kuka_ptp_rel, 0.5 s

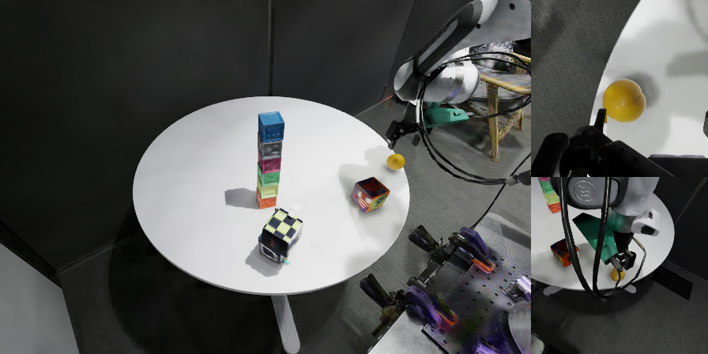R joints -17 37 -16 -115 19 150 -22, 495 -326 118, 0 1 -100, 42 91 1, 88. Camera 228 486 687, 55 -45 -71, -62 -78 1

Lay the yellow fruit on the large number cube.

PTP_REL {A1 -1.85, A2 2.21, A3 0.59, A4 1.64, A5 0.49, A6 0.57, A7 -1.54}
GRIP(87.9)
